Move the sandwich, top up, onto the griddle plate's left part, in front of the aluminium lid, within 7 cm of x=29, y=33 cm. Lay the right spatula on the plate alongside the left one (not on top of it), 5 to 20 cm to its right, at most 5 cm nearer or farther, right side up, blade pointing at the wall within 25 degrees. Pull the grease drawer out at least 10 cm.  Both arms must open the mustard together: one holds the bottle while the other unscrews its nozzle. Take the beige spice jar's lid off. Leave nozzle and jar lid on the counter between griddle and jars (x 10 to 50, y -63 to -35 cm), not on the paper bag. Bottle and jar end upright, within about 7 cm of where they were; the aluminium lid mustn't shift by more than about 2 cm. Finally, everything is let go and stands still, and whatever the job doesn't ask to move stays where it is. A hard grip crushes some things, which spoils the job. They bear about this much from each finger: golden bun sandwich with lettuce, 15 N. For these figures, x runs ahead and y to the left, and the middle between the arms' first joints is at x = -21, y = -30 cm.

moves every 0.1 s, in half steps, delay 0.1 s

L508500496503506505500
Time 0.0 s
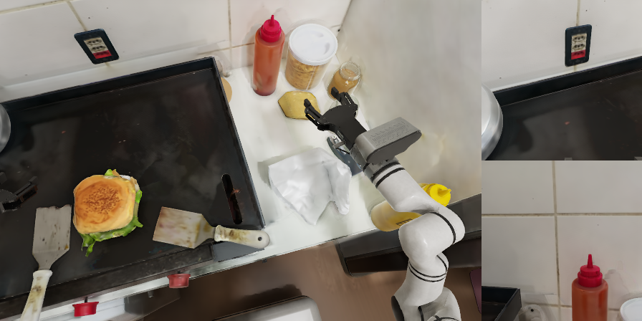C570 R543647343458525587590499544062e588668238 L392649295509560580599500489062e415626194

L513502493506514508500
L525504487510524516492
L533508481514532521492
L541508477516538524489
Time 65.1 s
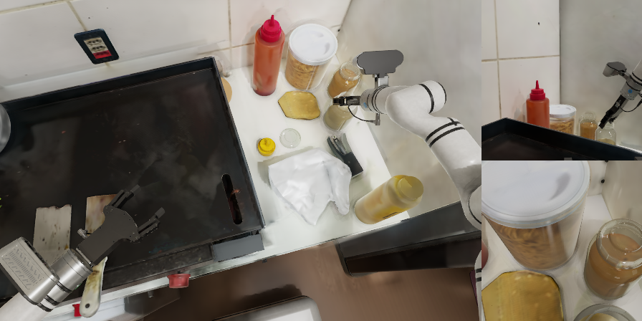C570 R576695370494586551599500511061e595613276 L458649286564515575576500435062e419637172

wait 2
R500490500
R500482500
R499462502
R497448501
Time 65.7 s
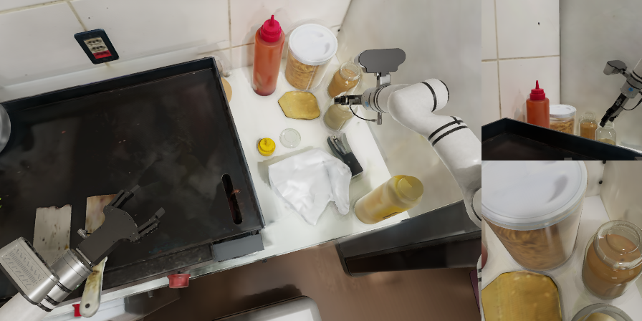C570 R577691369495586551599500510061e597610276 L458649286564515575576500435062e419637172

R479438473501498503500
R461440444500498506500
R463440425499494504500
R468440421
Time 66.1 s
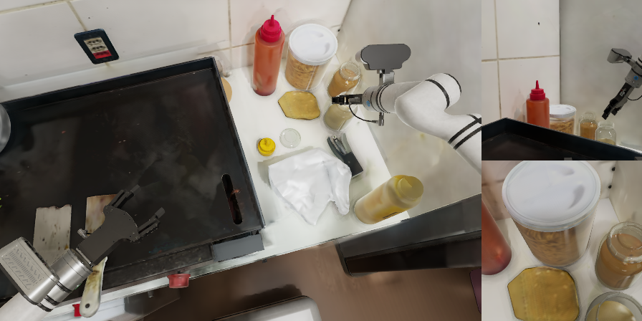C570 R569680359491586550599504511061e605600273 L458649286564515575576500435062e419637172

R469438417499496502500
R472436416499494504500
R479434414497496503500
R482434410
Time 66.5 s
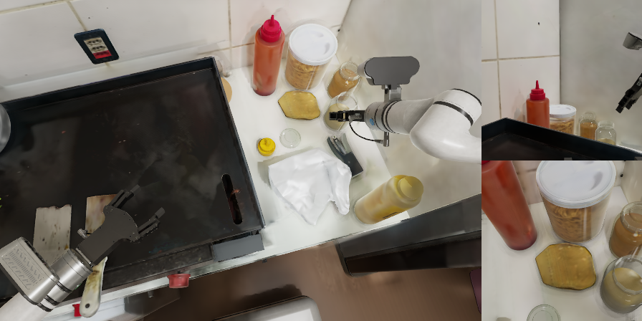C570 R563668340488587547599507513061e613587266 L458649286564515575576500435062e419637172

R484434411497496503500
R482436410495496503500
R480448416495498509500
R473456418496494513500
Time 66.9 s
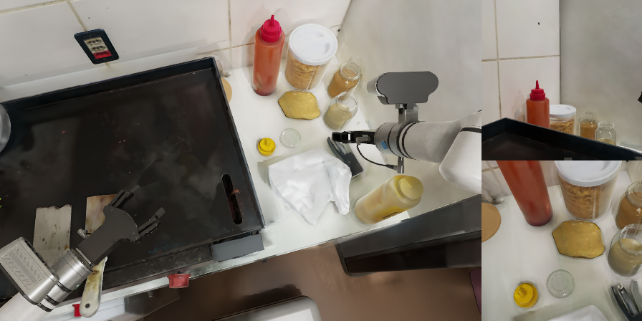C570 R559656322483588544598511515061e618578257 L458649286564515575576500435062e419637172

R473474425494494519500
R466484428494492525500
R462500434492492533495
R458510439490492539495
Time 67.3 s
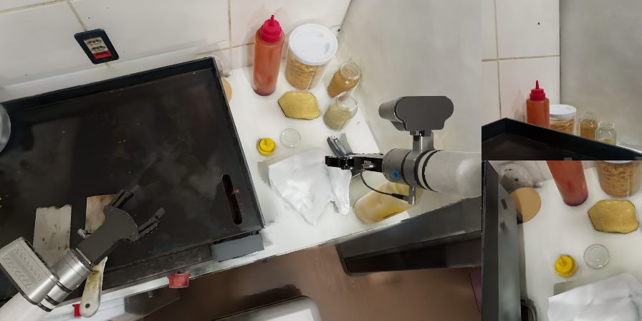C570 R550653306464585538593530521060e625574247 L458649286564515575576500435062e419637172

R460522441489492543494
R457528444490492545500
R457532444488494546494
R455532444485494548500
